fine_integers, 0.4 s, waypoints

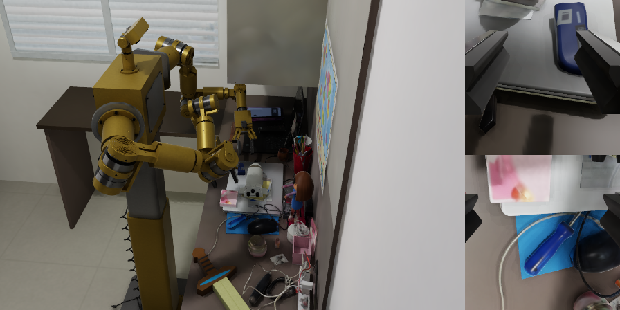R 307 -44 131, 32 2 -95, 95 2 32, 80. L 364 284 73, 16 -87 -46, -98 -18 -1, 46. Camera 485 -1560 1322, -8 82 -56, 100 10 0
30712,-4429,13082,20240,20815,3539,7988,36438,28405,7345,17090,-14364,10462,4634

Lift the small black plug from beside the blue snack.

30612,-4446,13052,20275,20854,3469,8121,40476,34145,4278,17213,-13925,10749,5400
